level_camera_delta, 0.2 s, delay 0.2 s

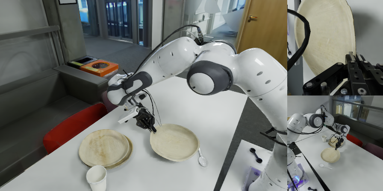R 53 636 704, 60 73 -31, -66 68 32, 5. Camera 727, 0 51 86, 100 0 0

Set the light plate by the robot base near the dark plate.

R522503531492548502495
